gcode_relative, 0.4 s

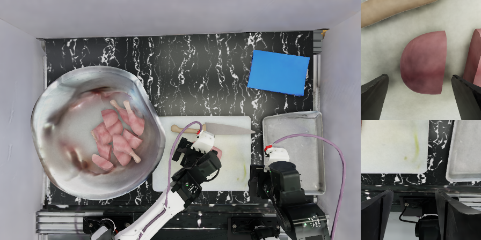R 235 -261 165, 15 0 -99, 1 -100 0, 60. L 304 -40 44, 38 -12 -92, -36 -93 -3, 87. Camera 455 0 852, -2 1 -100, 0 -100 -1

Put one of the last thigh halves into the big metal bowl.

T1 G91 G1 X0.0 Y0.0 Z0.0 A0.0 B0.0 C0.0 S60.3
T2 G91 G1 X0.2 Y-0.1 Z-8.1 A-0.1 B0.1 C-0.7 S86.8
